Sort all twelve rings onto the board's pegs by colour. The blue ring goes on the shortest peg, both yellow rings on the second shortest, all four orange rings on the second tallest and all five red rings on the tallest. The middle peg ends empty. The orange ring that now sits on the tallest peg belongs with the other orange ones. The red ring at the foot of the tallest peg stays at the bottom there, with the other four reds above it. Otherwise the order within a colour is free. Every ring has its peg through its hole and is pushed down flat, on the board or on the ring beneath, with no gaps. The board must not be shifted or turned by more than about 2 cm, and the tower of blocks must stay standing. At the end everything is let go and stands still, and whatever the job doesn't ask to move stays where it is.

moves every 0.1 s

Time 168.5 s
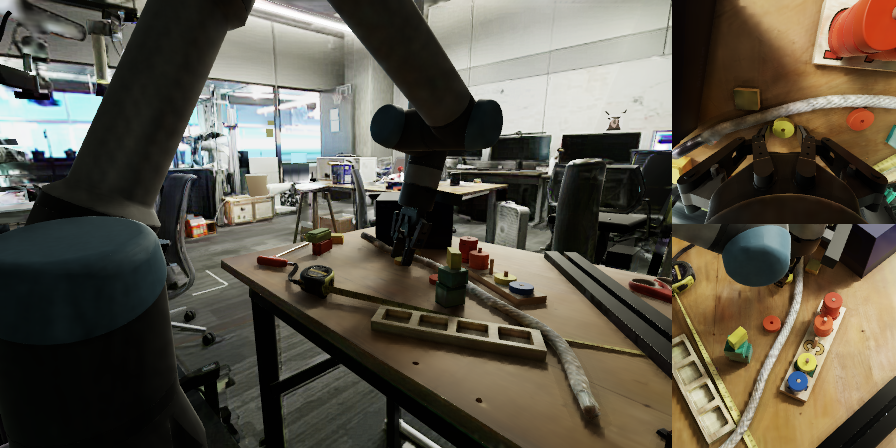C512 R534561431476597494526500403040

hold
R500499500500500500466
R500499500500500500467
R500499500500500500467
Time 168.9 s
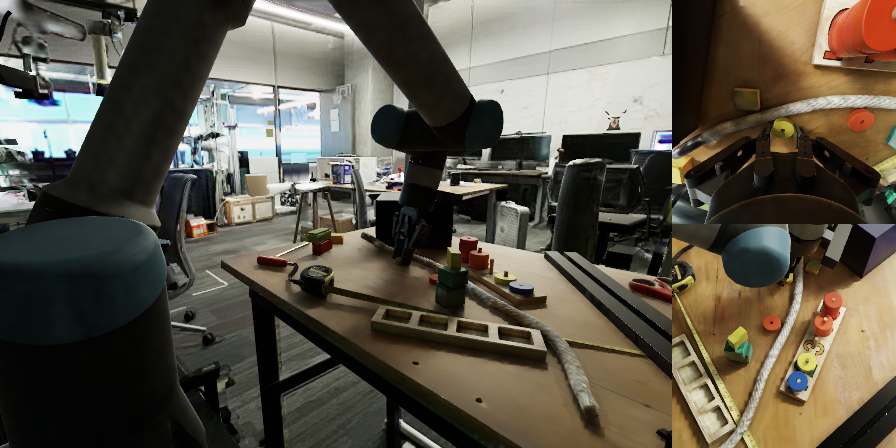C512 R534561431476597494526500403033

R500499500500500500467
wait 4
R500497500
R500494501
R500489501
R500483501
R501479501
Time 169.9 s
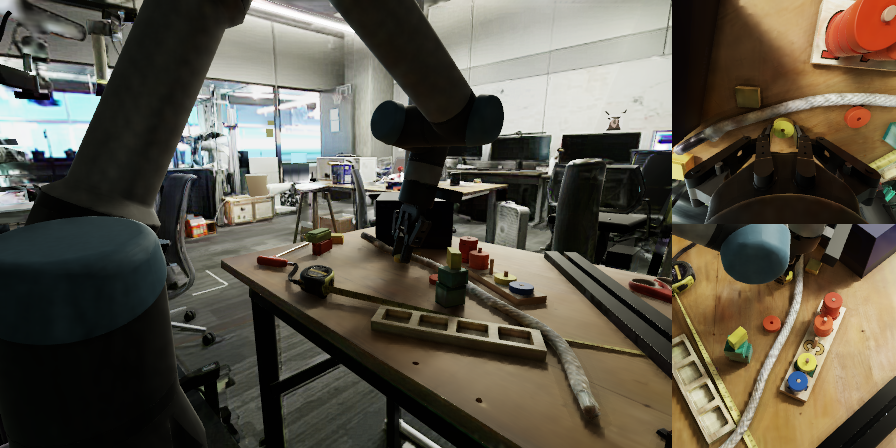C512 R533559431476597494526500403033

R501477501
R501475501
R501475501
R501474501
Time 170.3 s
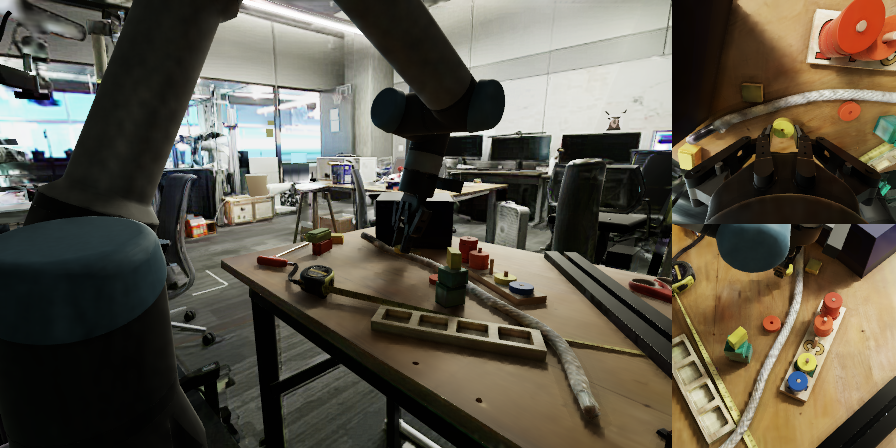C512 R533553431476597494526500403033

R501476501
R501482501
R501488501
R501493501
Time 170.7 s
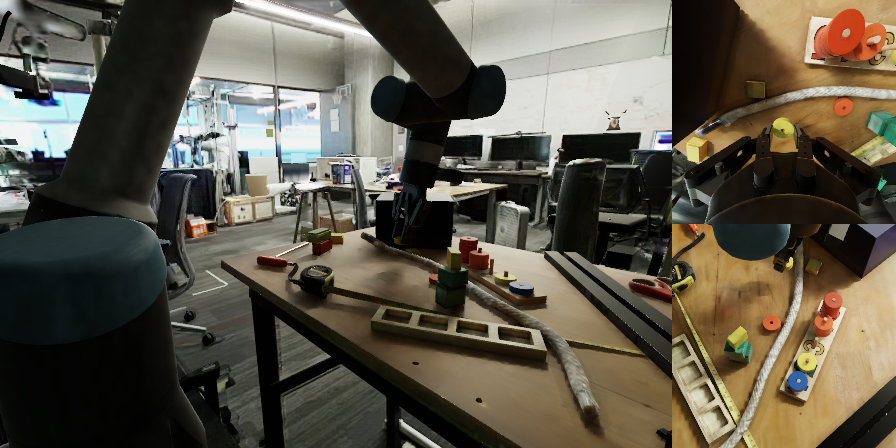C512 R533549431476597494526500403033

R501496501
R501498501
hold
hold
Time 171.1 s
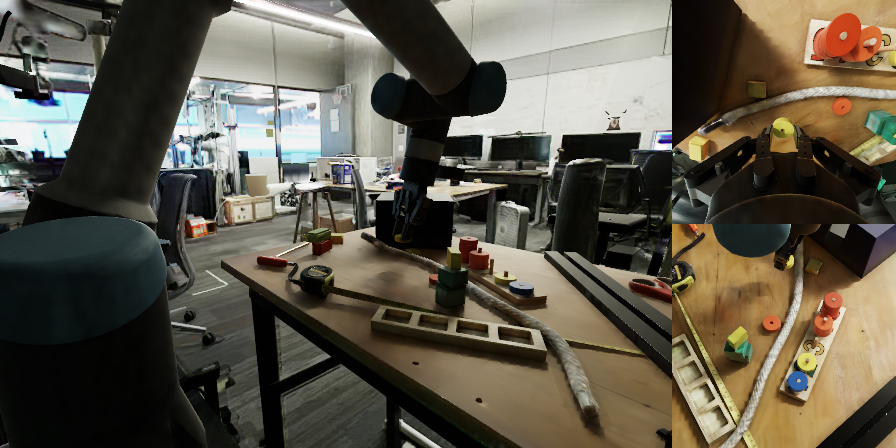C512 R534548431476597494526500403033

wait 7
R499499500
R499496500
R499496500
R499496500
R499496500
R500496500
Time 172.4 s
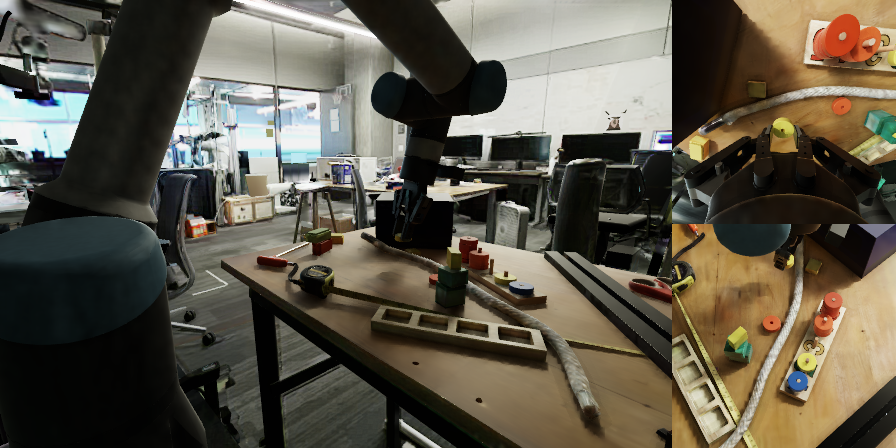C512 R534547431476597494526500403033

R500497500
R500498500
hold
hold
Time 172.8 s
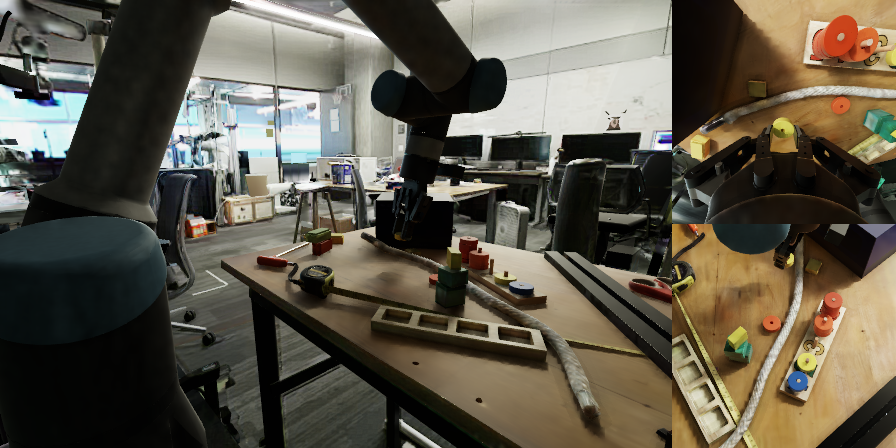C512 R534546431476597494526500403033

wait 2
R501500499500501500490
R506500497500506499490
R512500493500512499490
R520501488499521498490
R528501482499529498490
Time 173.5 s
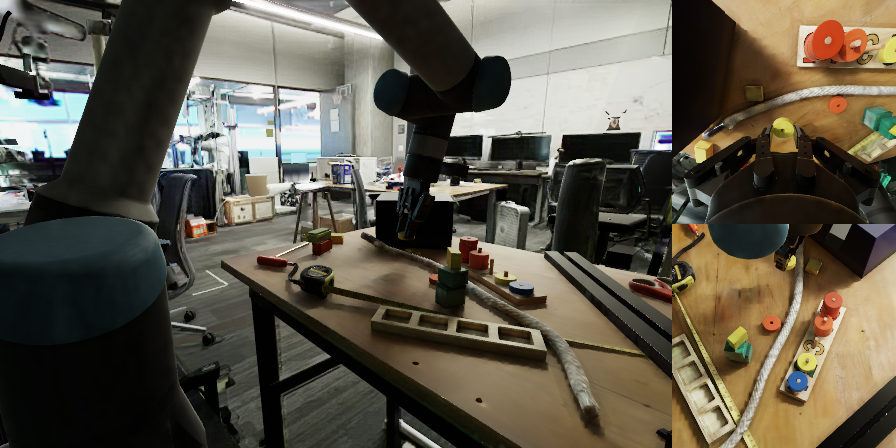C512 R536546430476597496517500401033

R535501476499537497490
R541501471499544497490
R546500466500550497490
R549500462500554498490
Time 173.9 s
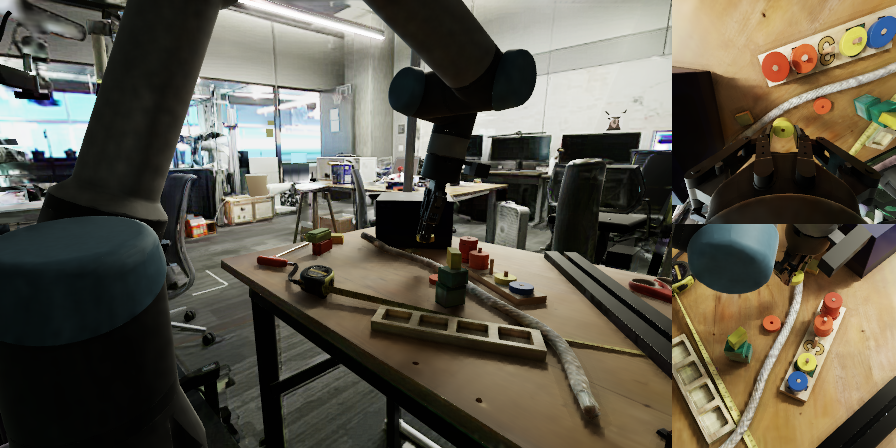C512 R546546424479598503483499402033

R550500458501557499490
R551499455501559499490
R550499453501559500490
R548498452502558501490
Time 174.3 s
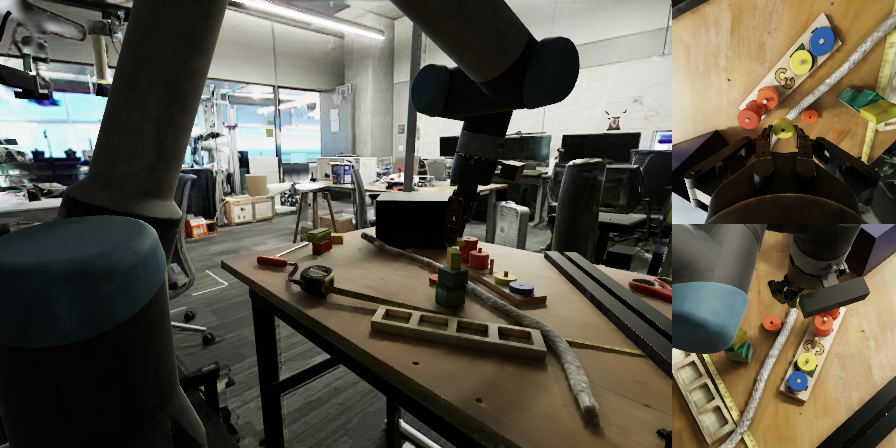C512 R558545414484598513439500421033

R544498453502556501490
R540498455503552502490
R535498458503547502490
R530499463503541502490
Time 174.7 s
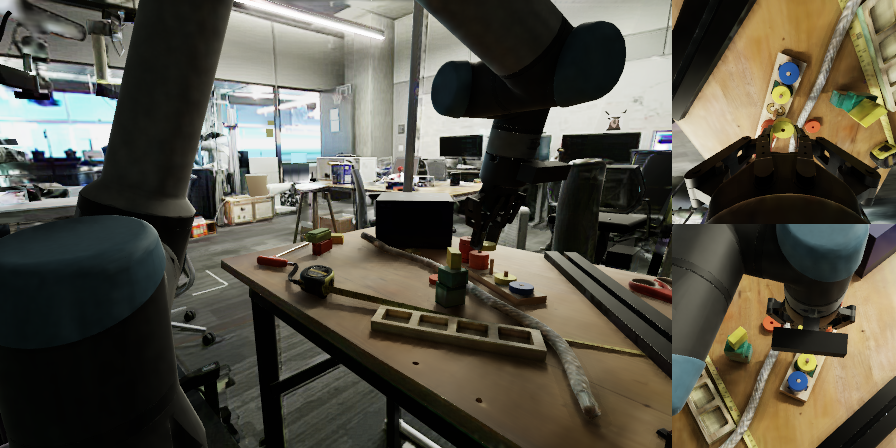C512 R568545403491597521411501455033

R523499469502533502490
R517500477502524502490
R510500484501516501490
R506501490501509501490
